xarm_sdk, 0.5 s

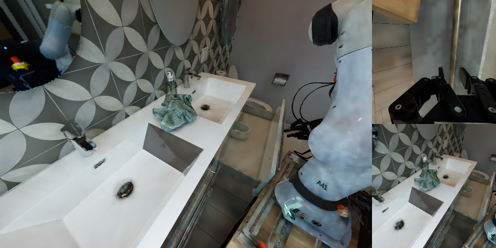R 152 -382 -103, 68 19 -71, 68 20 70, 34. Camera 124 445 446, 58 -50 -65, -66 -75 0
arm.set_servo_cartesian([151.7, -381.8, -103.0, 135.2, 0.1, 105.9])
arm.set_gripper_position(331)

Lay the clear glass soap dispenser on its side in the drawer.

arm.set_servo_cartesian([137.5, -385.3, 14.3, 144.4, 4.8, 115.7])
arm.set_gripper_position(850)
